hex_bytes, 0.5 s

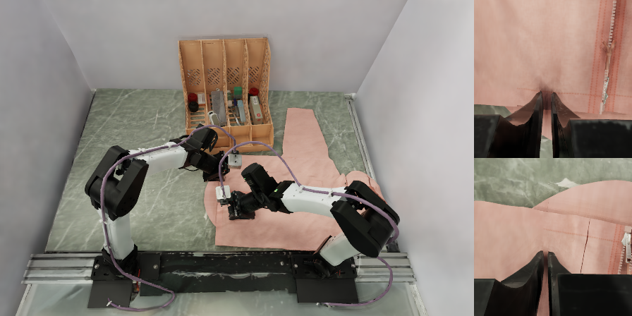R 12 912 325, -75 65 -11, -13 3 99, 5. L -18 913 468, 70 72 1, 1 0 -100, 7. Camera 947, 3 86 52, 100 -3 0

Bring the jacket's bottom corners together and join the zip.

8087F880D800800800FFF82D79F8267568008A1FFF
